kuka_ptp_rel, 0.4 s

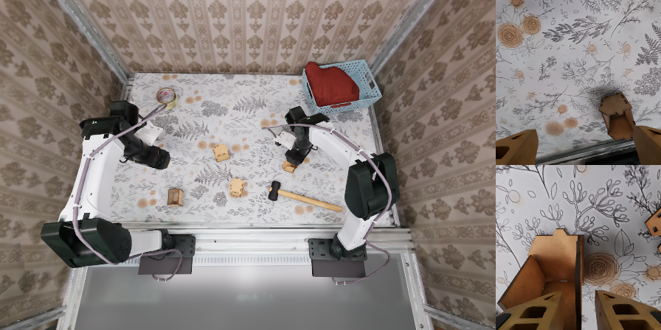R joints 23 114 83 -61 0 -32, 333 -166 55, -3 -1 -100, 81 -58 -2, 19. L joints 6 86 77 -77 2 22, 271 333 173, 7 -3 -100, -26 -97 1, 66. Camera 23 21 850, 33 0 -94, 2 -100 1

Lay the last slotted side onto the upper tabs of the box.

R: PTP_REL {A1 -0.15, A2 -1.52, A3 7.94, A4 -9.53, A5 -0.09, A6 0.77}
R: GRIP(19.3)
L: GRIP(67.2)
